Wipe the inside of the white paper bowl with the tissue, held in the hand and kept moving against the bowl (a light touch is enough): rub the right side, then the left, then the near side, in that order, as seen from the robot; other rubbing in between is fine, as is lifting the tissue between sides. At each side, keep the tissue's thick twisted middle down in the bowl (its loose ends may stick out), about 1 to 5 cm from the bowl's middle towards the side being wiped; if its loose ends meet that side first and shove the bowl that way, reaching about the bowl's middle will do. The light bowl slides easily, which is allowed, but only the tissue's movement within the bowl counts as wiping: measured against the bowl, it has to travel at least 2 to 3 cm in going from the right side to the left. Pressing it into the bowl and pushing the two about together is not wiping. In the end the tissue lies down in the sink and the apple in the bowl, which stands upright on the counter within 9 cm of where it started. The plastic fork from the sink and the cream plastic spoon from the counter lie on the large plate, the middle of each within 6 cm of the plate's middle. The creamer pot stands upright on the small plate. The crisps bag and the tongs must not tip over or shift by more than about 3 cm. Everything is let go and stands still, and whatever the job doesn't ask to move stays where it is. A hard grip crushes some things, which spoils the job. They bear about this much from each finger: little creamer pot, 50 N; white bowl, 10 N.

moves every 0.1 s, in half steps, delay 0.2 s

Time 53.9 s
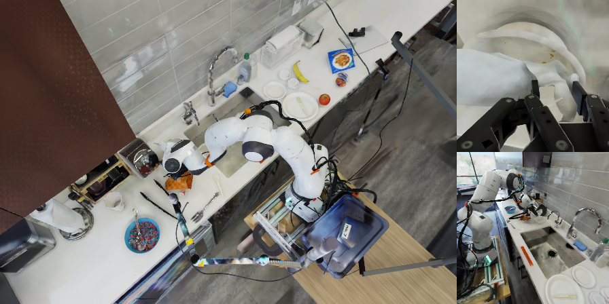C563 R421870433480580557422521442040e531751394

R506524504497504490490
R513528498499504489490
R515528495499502489490
R517526494499502489490
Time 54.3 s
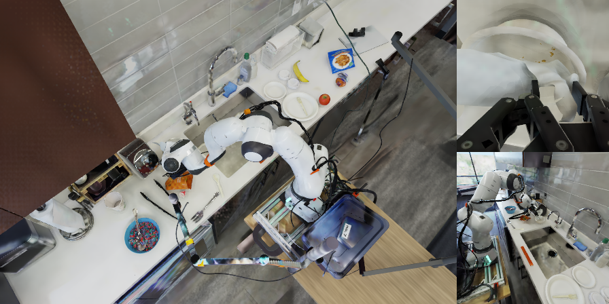C563 R420869434479580557421521442040e530752394

R517524494499502489490
R520520495499494489490
R523518497500486487490
R530516496501468484490
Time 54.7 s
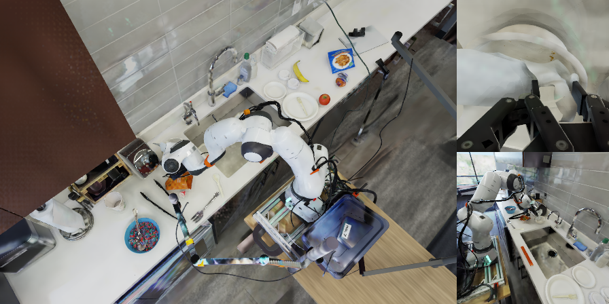C563 R420870433480580557421521442039e530752394

R536514495502452481490
R544510498504438480490
R555504502505430479490
R556502501507428479490
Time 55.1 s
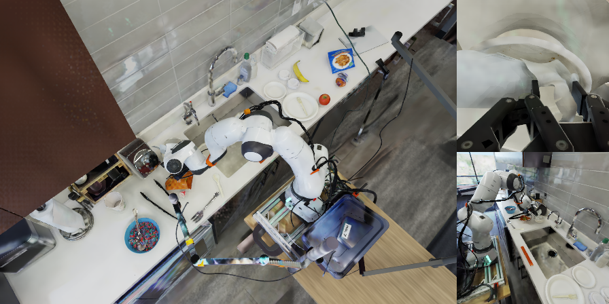C563 R420872432475580555432525432039e531751395

R557500498507430479490
R551500495506442481490
R544500494506452486490
R535500494505464488490
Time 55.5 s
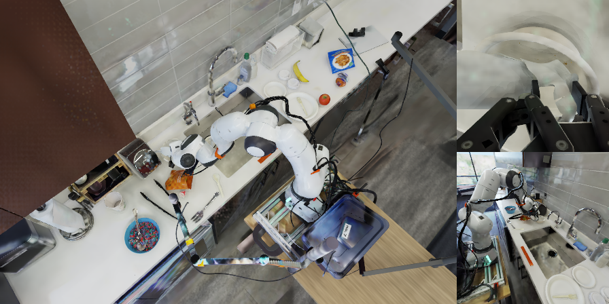C563 R424872432463580547460532414039e535747398

R530502494504472491490
R535502498503482492490
R541502502502488495490
R545500504502494495490
